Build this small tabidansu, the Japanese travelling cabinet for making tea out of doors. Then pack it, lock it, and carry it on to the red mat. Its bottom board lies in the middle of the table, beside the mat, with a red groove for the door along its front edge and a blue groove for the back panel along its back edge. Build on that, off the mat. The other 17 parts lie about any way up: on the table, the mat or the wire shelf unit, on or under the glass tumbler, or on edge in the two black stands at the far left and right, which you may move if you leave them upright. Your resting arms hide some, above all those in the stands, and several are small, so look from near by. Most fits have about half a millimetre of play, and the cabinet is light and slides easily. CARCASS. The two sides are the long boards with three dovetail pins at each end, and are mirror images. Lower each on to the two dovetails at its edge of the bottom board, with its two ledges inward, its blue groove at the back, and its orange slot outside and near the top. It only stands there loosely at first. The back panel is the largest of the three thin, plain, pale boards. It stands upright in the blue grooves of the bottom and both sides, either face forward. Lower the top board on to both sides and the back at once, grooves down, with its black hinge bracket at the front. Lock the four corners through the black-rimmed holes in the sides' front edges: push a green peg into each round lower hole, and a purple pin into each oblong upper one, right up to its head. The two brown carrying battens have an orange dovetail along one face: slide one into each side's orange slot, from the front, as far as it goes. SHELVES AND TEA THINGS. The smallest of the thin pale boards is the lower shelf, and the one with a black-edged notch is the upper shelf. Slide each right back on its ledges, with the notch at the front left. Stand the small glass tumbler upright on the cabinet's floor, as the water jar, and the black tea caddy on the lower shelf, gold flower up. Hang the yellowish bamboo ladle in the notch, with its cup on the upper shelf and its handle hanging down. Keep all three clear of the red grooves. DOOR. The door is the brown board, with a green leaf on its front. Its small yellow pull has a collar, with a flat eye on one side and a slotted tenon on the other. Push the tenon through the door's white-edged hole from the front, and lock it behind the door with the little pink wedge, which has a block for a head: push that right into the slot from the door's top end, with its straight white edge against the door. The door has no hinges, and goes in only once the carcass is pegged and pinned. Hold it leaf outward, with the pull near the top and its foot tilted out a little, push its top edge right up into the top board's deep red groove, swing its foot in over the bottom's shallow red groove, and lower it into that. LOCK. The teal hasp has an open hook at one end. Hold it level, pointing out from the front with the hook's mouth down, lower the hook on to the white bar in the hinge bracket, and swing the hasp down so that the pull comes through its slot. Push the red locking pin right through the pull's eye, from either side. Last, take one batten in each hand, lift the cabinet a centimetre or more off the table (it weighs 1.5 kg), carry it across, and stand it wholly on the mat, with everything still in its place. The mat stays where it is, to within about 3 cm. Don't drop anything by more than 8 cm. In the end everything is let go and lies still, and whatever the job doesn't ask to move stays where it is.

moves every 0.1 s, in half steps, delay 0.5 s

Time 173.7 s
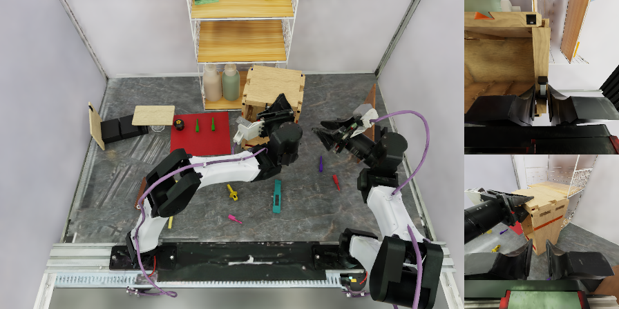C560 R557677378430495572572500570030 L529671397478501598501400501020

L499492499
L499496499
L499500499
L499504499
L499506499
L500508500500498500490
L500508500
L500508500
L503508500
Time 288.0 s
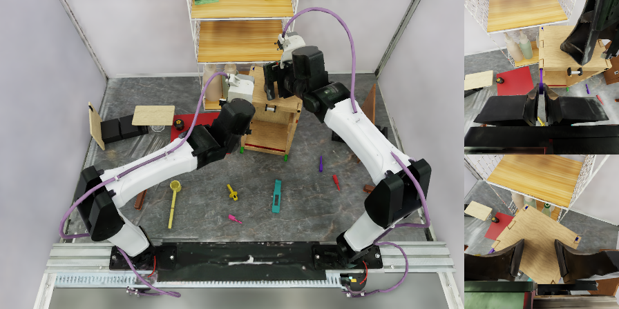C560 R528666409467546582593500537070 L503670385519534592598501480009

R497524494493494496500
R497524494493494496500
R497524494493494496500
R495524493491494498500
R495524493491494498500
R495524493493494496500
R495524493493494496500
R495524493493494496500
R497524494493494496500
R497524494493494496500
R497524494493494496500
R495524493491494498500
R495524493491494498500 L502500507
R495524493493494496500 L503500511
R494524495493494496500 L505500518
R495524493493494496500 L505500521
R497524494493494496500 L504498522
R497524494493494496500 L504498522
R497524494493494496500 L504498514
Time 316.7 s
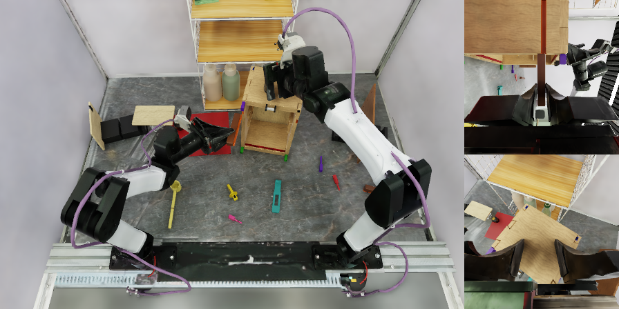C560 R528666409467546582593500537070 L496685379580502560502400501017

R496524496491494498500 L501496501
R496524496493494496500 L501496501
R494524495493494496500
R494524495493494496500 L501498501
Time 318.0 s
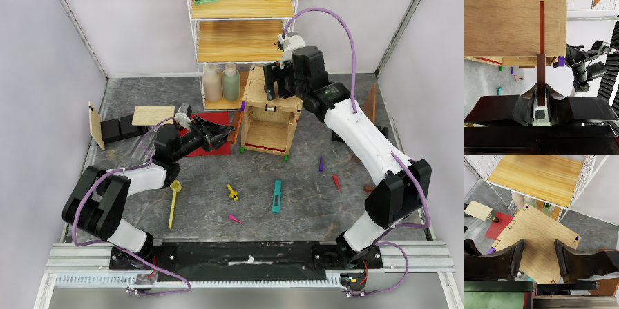C560 R528666409467546582593500537070 L496684380580502560502400500017

R494524495493494496500
R494524495493494496500
R494524495493494496500 L501500501
R496524496493494496500
R496524496493494496500 L500500503
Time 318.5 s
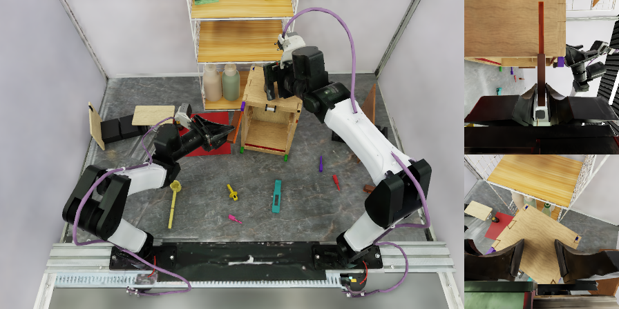C560 R528666409467546582593500537070 L496683381580501560502400500017

R496524496493494496500
R496524496493494496500 L500500503
R496524496493494496500
R496524496491494498500 L499500504
R496524496491494498500 L499500504
R496524496493494496500 L499500504
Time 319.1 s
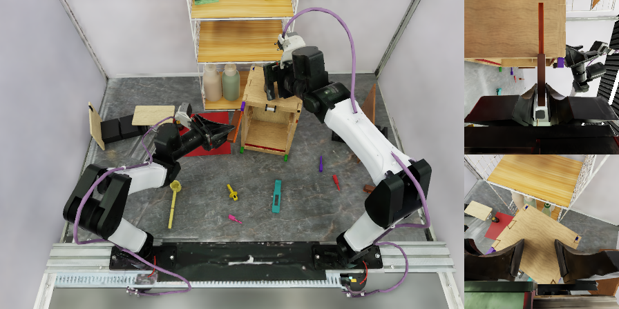C560 R528666409467546582593500537070 L496683381580501560501400500017

R494524495493494496500 L499500504
R494524495493494496500 L499500504
R496524496493494496500 L499500504
R496524496493494496500
R496524496493494496500
R496524496493494496500
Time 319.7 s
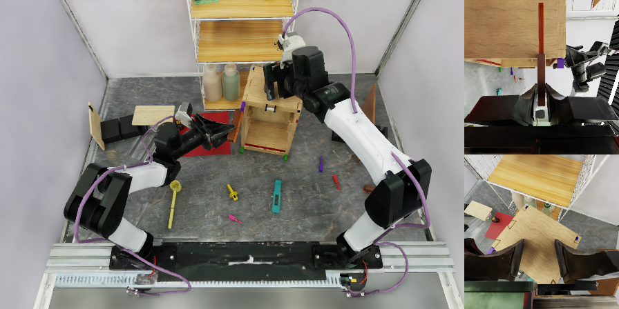C560 R528666409467546582593500537070 L496683381580501560501400500017

R496524496491494498500
R496524496491494498500
R494524495493494496500
R494524495493494496500
R494524495493494496500
R496524496493494496500
R496524496493494496500
R496524496493494496500
R496524496493494496500
R496524496493494496500 L499500504
R496524496491494498500 L499500507500498500490
R496524496491494498500 L499500513
R496524496493494496500 L501500517
R494524495493494496500 L501500520
R494524495493494496500 L500500521
R494524495493494496500 L500500521
R496524496493494496500 L500500521500496500490
R496524496493494496500 L499500516
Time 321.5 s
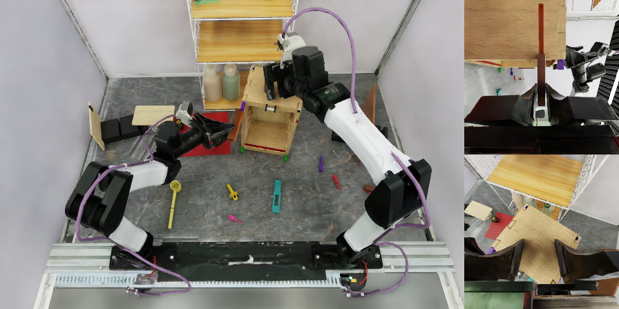C560 R528666409467546582593500537070 L496683383580501559501400500017

R496524496493494496500 L499500516
R496524496493494496500 L498500517
R496524496493494496500 L499500516
R496524496493494496500 L499500516
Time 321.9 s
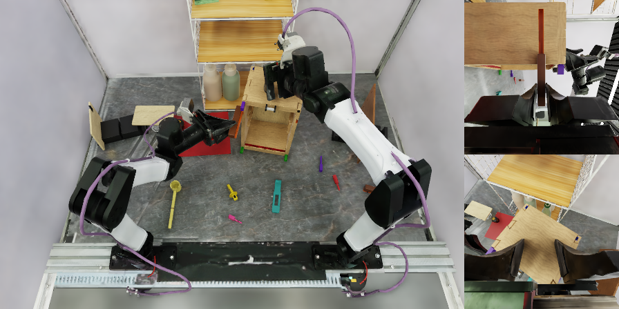C560 R528666409467546582593500537070 L497683386580501559501400500017

R496524496491494498500 L498500517
R496524496491494498500 L498500514
R496524496493494496500 L496500510
R496524496493496496500 L496500504
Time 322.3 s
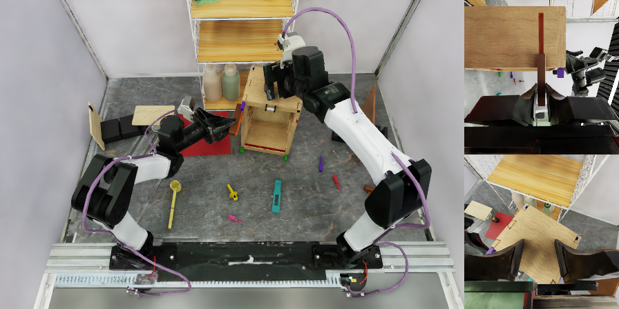C560 R528666409467546582593500538070 L498683387580501560501400500017

R496524496493496496500 L496500504
R496524496493496496500 L496500504
R496524496493494496500 L496500504
R496524496491494498500 L496500504
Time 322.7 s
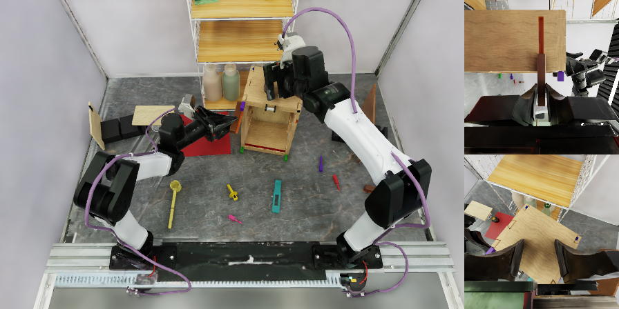C560 R528666409467546582593500538070 L498683389580501560501400500017

R496524496491494498500 L496500504
R496524496493494496500 L497500503
R496524496493496496500
R496524496493496496500
R496524496491496498500
R498524496493496496500
R497524497493496496500 L500500508
R497524497493496496500 L501500514
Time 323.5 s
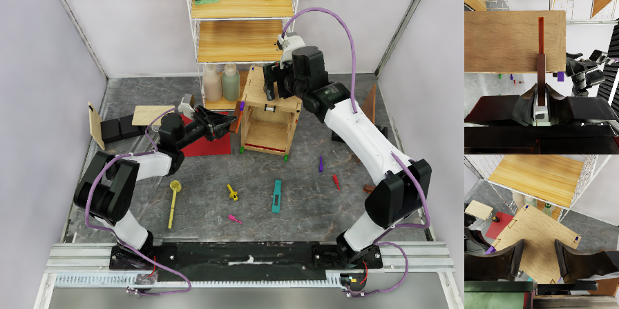C560 R528666409466546582592500538070 L498683389580501560501400500017

R498524496493496496500 L504500525
R498524496493498496500 L506500535
R498524496493498496500 L508500539
R498524496493498496500 L506500538
R500524497493498496500 L506500535
R500524497493498496500 L507500536
R500524497493498496500 L507500536
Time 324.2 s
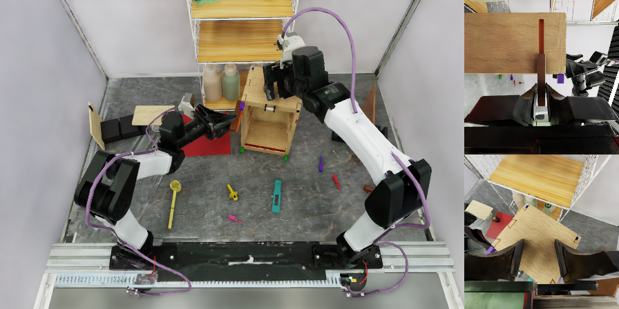C560 R528666409466546582592500539070 L498683392580502561501400501017

R500524497493498496500 L507500536
R500524497493498496500 L507500536
R498524496493498496500 L507500536
R497524497493498496500 L507500536
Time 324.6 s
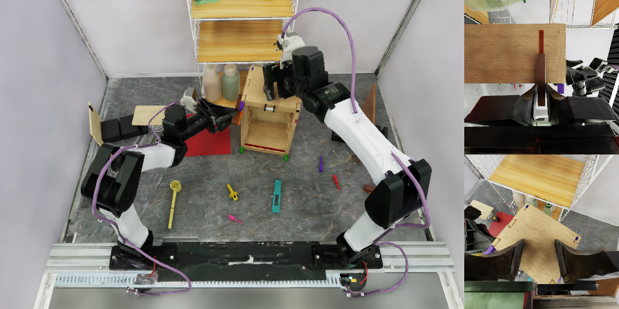C560 R528666409465546582592500539070 L499683397579502561502400501017

R497524497493498496500 L507500534
R500524497493498496500 L505500524
R501524499493498496500 L505500521
R501524499493498496500 L505500518
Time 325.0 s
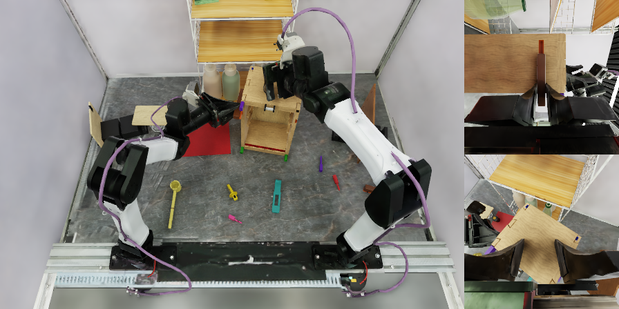C560 R528666409465546582592500539070 L501683403579502561502400501017

R500524497493498496500 L505500521
R497524497493498496500 L505500518
R497524497493498496500 L505500518
R499524499493498496500 L505500518
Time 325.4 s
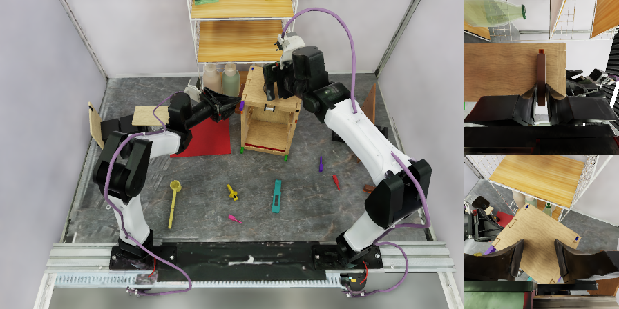C560 R528666409465546582592500539070 L501683407579502561502400501017

R500524497493498496500 L505500515
R500524497493498496500 L505500510
R499524499493498496500 L503500506
R499524499493498496500 L503500506
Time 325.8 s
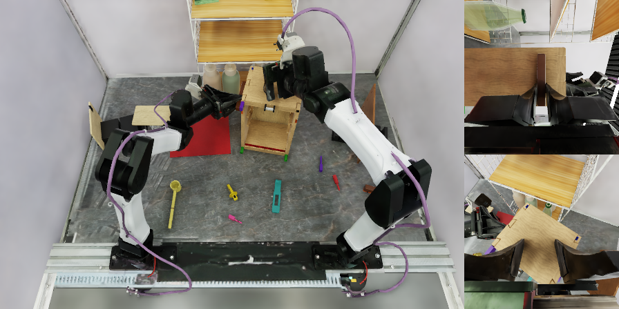C560 R528666409465546582592500539070 L502683410579502561502400501017

R499524499493498496500 L503500506
R497524497493496496500 L503500506
R497524497493496496500 L502500504
R497524497493496496500
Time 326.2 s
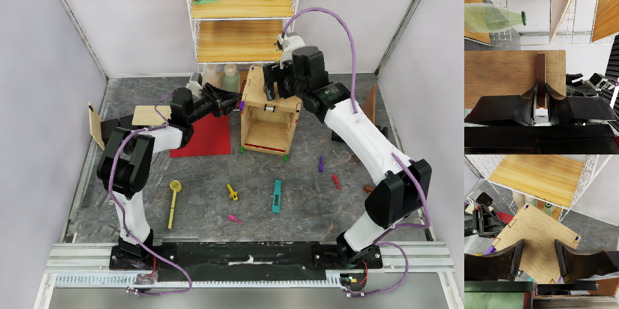C560 R528666409466546582592500539070 L502683411579502561502400501017

R497524497493496496500
R497524497493496496500
R497524497493496496500
R497524497493496496500
R497524497493496496500
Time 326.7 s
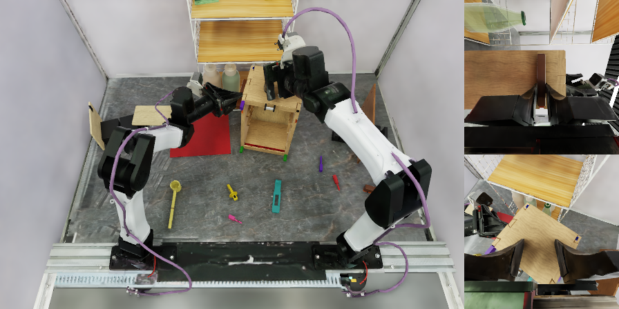C560 R528666409466546582593500538070 L503683412580502560502400501017

R497524497493496496500
R496524496493496496500 L499500501500500500519
R496524496493496496500 L499500501500500500519
R496524496493496496500 L499500501500500500518
R497524497493496496500 L506506487499506501500
R497524497493498496500 L514508475497512500500
R499524499493498496500 L514510475496512502500
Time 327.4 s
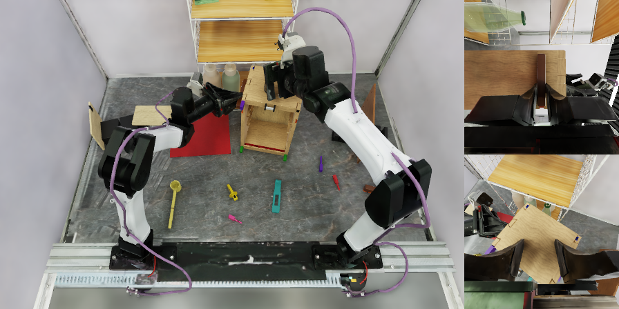C560 R528666409466546582593500538070 L503683412580501560501400501017

R497524497493498496500 L513510477496510502500
R500524497493498496500 L509510478496510502500
R499524499493498496500 L502510480496508502500
R500524497493498496500 L493510478496506502500
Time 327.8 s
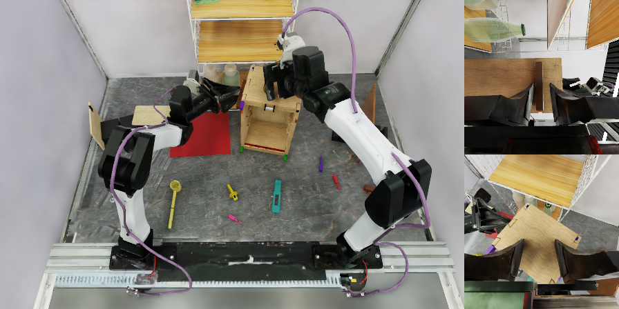C560 R528666409466546582592500539070 L501682415576500565501400499035

R499524499493498496500 L483506477
R499524499493498496500 L476498476
R499524499493498496500 L472484474
R499524499493498496500 L473482479
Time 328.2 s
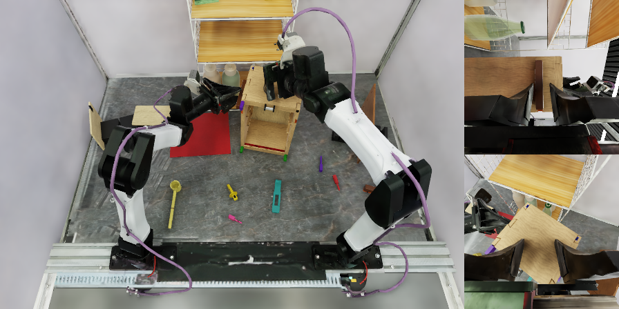C560 R528666409466546582592500539070 L501683414578500562501400500035

R499524499493498496500 L474482481
R499524499493498496500 L475480486507498498500
R499524499493498496500 L474480484507498498500
R499524499493498496500 L474480484506498500500
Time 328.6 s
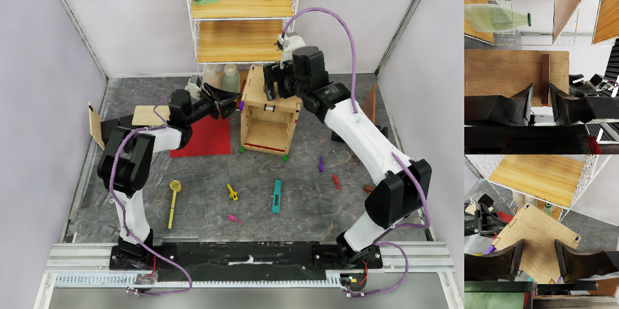C560 R528666409466546582592500539070 L500686410579503561502400503035

R499524499493498496500 L477480490506498500500
R499524499493498496500 L478480488507498501500
R499524499493498496500 L478480488507498501500
R499524499493498496500 L480482490506498500500
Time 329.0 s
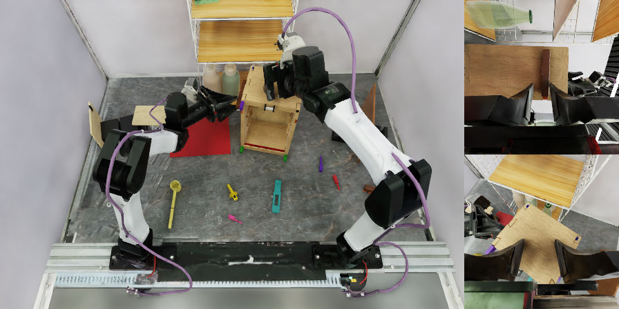C560 R528666409466546582592500539070 L498686408580503560501400504035

R500524497493498496500 L484480494507498501500
R500524497493498496500 L487480496508498500500
R499524499493498496500 L489482498507498501500
R499524499493498496500 L489482498507498501500
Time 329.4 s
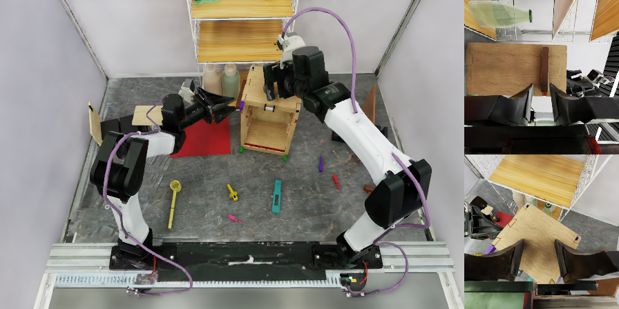C560 R528666409466546582592500539070 L496686406580504560501400504035

R499524499493498496500 L489482498507498501500
R499524499493498496500 L490484499507498501500
R499524499493498496500 L493490499
R499524499493498496500
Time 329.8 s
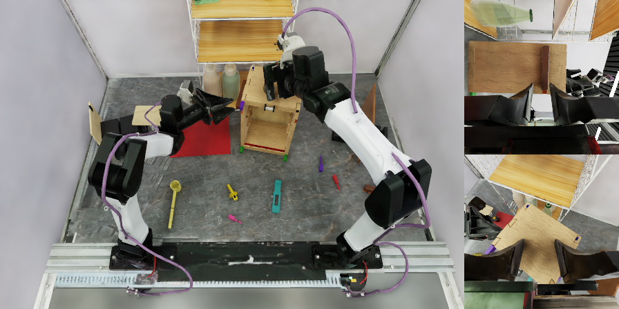C560 R528666409466546582592500539070 L495686406580503560501400504035

R499524499493498496500
R499524499493498496500
R499524499493498496500
R499524499493498496500
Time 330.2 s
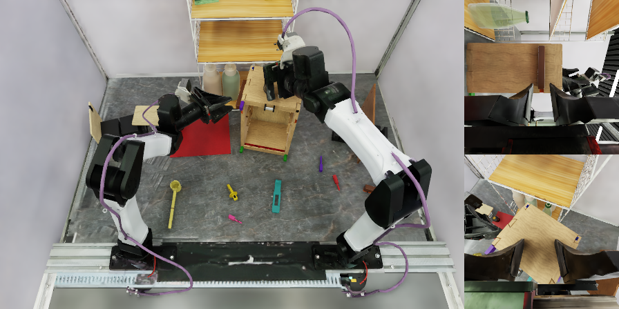C560 R528666409466546582592500539070 L493683406579501561501400501035

R499524499493498496500
R499516499494498497500 L500496503503500500534
R499508499494498497500 L500490503504500501534
R499490499496498499500 L497476506514498505524
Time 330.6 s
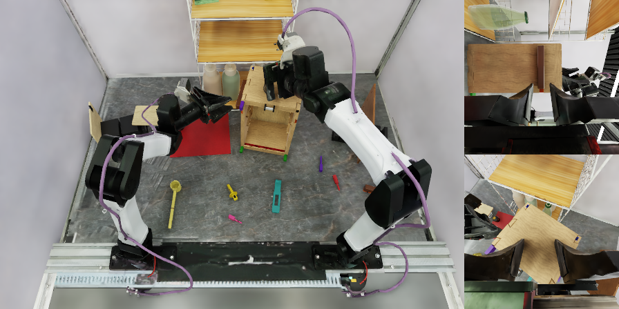C560 R528666409466546582592500539070 L493683406579502561502400500035

R499472499499500499500 L495460509523498507500
R499464499 L494436513535498512500
R500458500504500501500 L495416517543498515500
R500458506507500504500 L500404521549498520500
R498458509512500505500 L502406521552498523500
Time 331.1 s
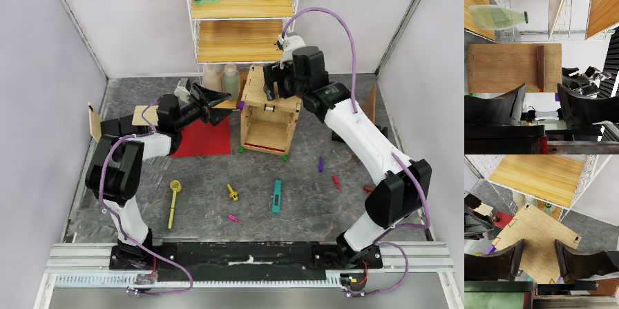C560 R528666409466547581592500539070 L493683406579502561502400499069

R498454511512500505500 L511418521549500526500
R496448510512500505500 L517430520547502529500
R516442503513506504500 L527442521544504532500
R531436501514510502500 L536450519543506536500
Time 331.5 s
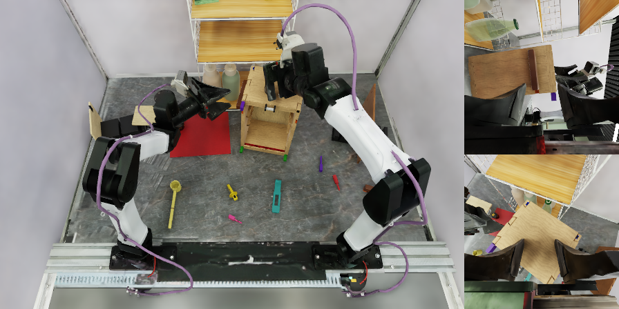C560 R528666408467551579592500539070 L492674407579495561508402481069

R558432496517518499466 L548464516539508535500
R583428486518524495466 L555482514533510535500
R590428487520526493475 L557504511523510531500
R597432491524530492500 L559524516516510530500
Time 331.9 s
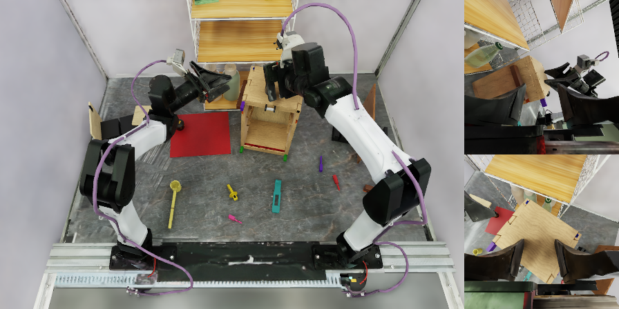C560 R529666407467553578592500539070 L493661410580488559519412456069

R597436494526530492500 L557532517511508529500
R603438494529532491500 L557530517511508529500
R588440499529528491500 L549526512508508524500
R588448499528530490500 L550526510510508525500
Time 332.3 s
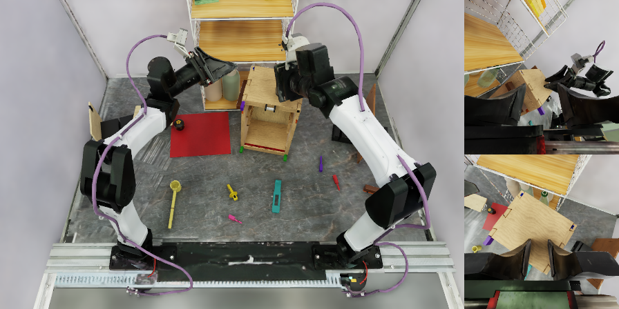C560 R536667402474558577594499533037 L498650411583486554530429436069

R586458497526532492500 L554530509510508528500
R600468491525536490500 L563532511511510529500
R582456502528530493500 L553534507505508524500
R557432514543526504500 L551538506507508525500
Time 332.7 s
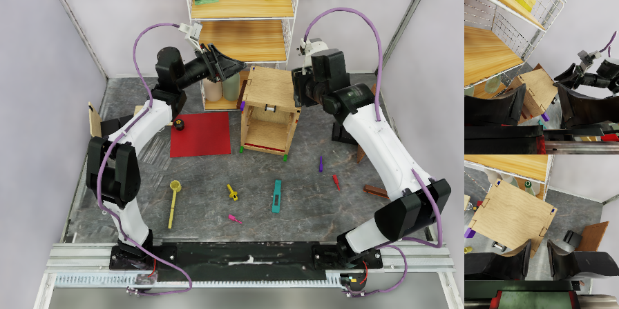C560 R549666397486558580598495521036 L504650413586491550535440428069

R545424519550526510500 L551542506509506529500
R545434519552528514500 L556538507513506531500
R531444531553528519500 L557538503513506533500
R515452543555524523500 L551544503513504533500
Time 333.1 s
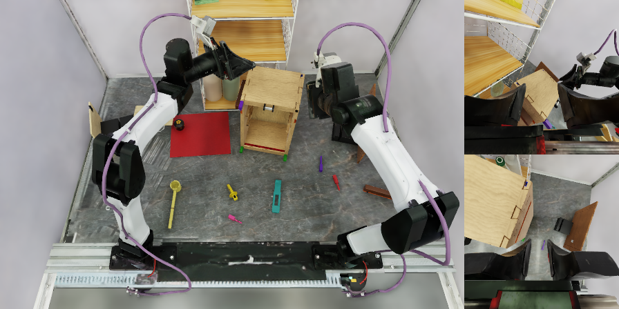C560 R562677390503567574599486509036 L510649414589495546538452421069

R502460548555522526500 L544548508513500536500
R494464551555520526500 L537552510513498536500
R489462557557516527500 L533554508513496536500
R483462560557514527500 L530554506512496535500
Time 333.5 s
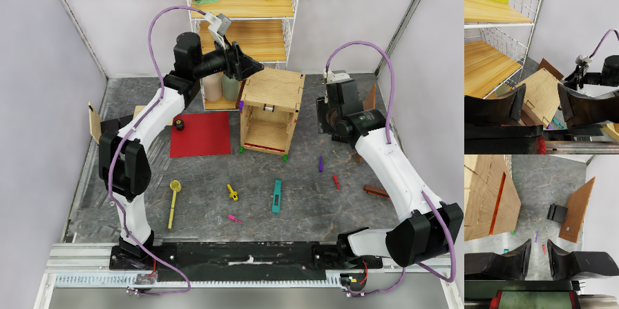C560 R569686383512569571599483500036 L516650413591501542539464415069

R481438569556510524500 L523548507506496529500
R479440568555508523500 L520550508506496527500
R478444566553506521500 L517552508504494525500
R479466556549506523500 L517556505506494527500
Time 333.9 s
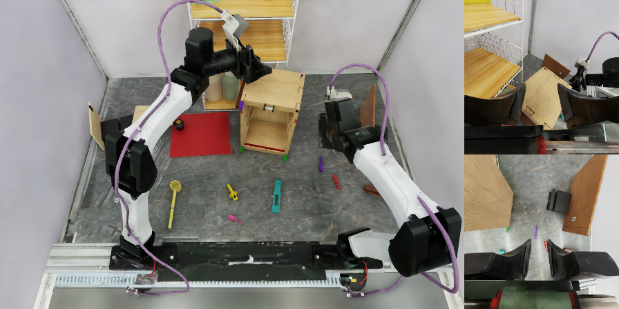C560 R571700378515573567599487493036 L520652413591509541542479412069

R477452561549504520500 L519550503502496521500
R478452563549502520500 L519552503502496518500
R478452563549502520500 L514554505499496516500
R480462558548502519500 L513560504498496514500
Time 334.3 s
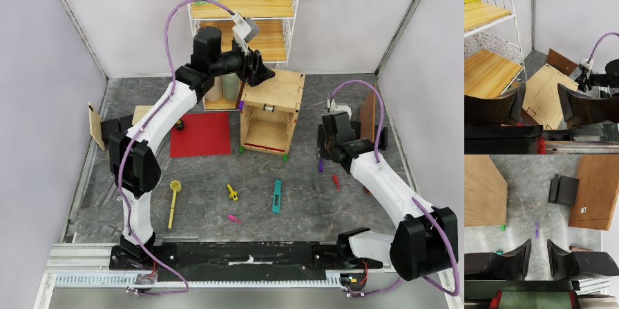C560 R571710375515574565599490488036 L522655413589516543545490411069

R479452562546500518500 L514562502496498513500
R478442572549500517500 L515560498495498512500
R477434579552500517500 L514546496496498507500
R480436579550500516500 L514542496
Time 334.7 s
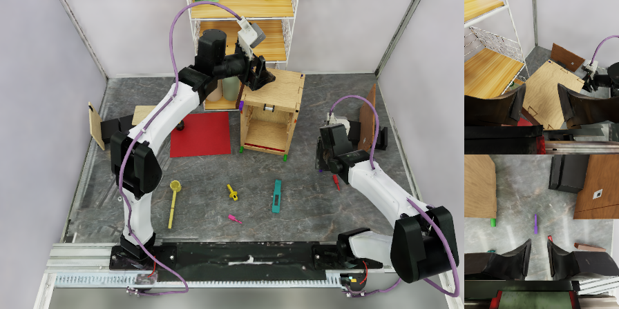C560 R572720369516577562599491487036 L522657413587519545546498411069

R480434579550502516500 L514534496
R479428583550502516500 L514522496
R477422587552502514500 L513522495
R477422590552500514500 L511526491
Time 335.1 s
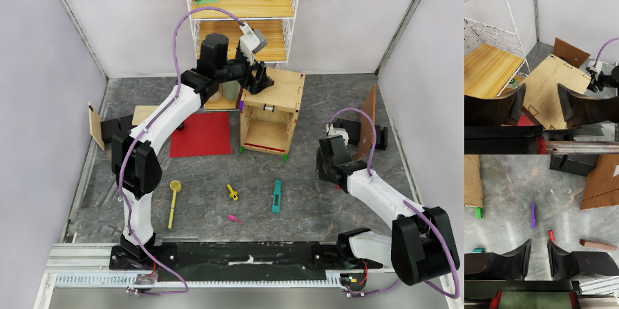C560 R573728364515580558599491487036 L522663413586524545546500411069

R477424590552500514500 L508530488494498503500
R477426587550500516500 L506534487493498505500
R479424589550500516500 L506536487493498505500
R478418593552500514500 L509538487490500505500
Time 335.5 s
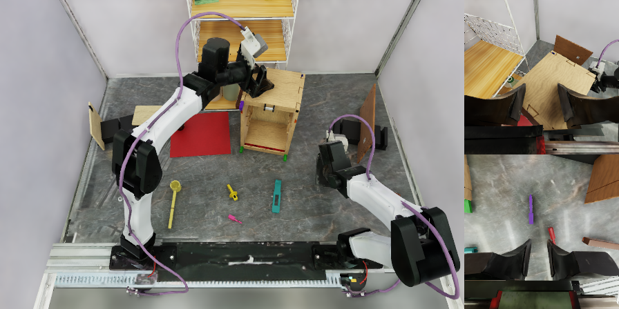C560 R574731361515581556599490487036 L522665414586523545546501411069

R476414597552500514500 L508540485489500506500
R476412597552500514500 L509540487488500508500
R476412597552500514500 L508540488488500508500
R476412597552500514500 L508540488488500508500
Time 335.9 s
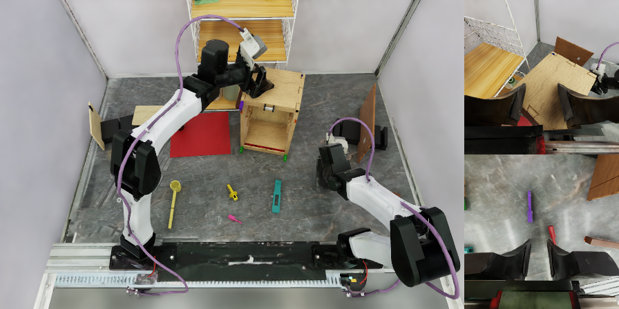C560 R574733360515582556599490487036 L522665414586521546547503412069

R476416595550500513500 L508540488488500508500
R479424586546500512500 L509540487488500508500
R481436575537500510500 L508540488488500508500
R484450559530500508500 L506540487488500508500
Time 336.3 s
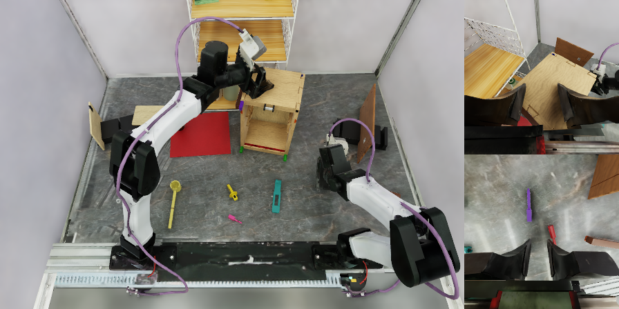C560 R574733360515581556599491487036 L522665414586520547547503412069

R489464544523500505500 L504538490488500508500
R493478531517500505500 L504538490488500508500
R495486520511500502500 L504538490488502508500
R496490513507500501500 L504536490489502506500
